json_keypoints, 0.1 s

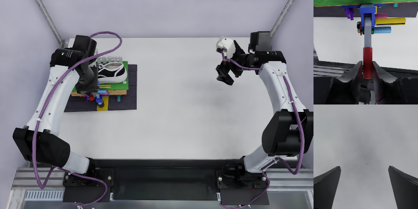R 393 -239 210, 49 56 -66, 84 -51 19, 86. L 273 279 227, 34 9 -94, 6 -100 -8, 19. Camera -181 12 955, 48 2 -88, 1 -100 -2
{"right": {"points": [334.3, -306.2, 289.2, 348.8, -211.8, 199.3, 437.9, -265.7, 219.7]}, "left": {"points": [231.6, 267.2, 339.0, 273.8, 259.3, 225.2, 271.3, 297.7, 228.2]}}

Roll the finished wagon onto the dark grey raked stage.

{"right": {"points": [334.3, -306.2, 289.3, 348.9, -211.9, 199.2, 438.0, -265.9, 219.7]}, "left": {"points": [232.3, 266.1, 336.0, 273.6, 258.6, 222.0, 271.1, 296.3, 224.9]}}
